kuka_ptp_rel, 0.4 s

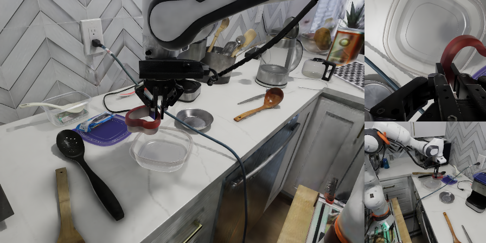R joints 1 -4 5 -120 1 119 47, 536 64 124, 1 2 -100, 67 74 2, 12. Camera 159 509 468, 47 -70 -53, -81 -58 6

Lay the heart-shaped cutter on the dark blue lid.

PTP_REL {A1 1.02, A2 10.07, A3 -0.58, A4 13.29, A5 -0.68, A6 -3.42, A7 9.66}
GRIP(0.0)
